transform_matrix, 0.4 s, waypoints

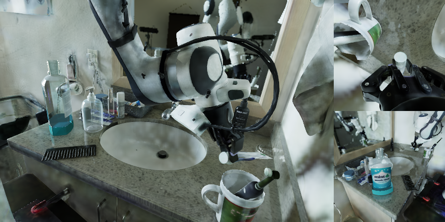R 458 -306 94, 21 -36 -91, 61 78 -17, 33. Camera -24 -376 397, 80 46 -39, 53 -84 9
matrix: -0.769 0.605 0.207 0.458 0.514 0.777 -0.363 -0.306 -0.380 -0.172 -0.909 0.094; gripper: 0.033

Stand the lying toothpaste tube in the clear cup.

matrix: -0.959 0.271 0.087 0.453 0.212 0.883 -0.418 -0.294 -0.190 -0.383 -0.904 0.152; gripper: 0.000
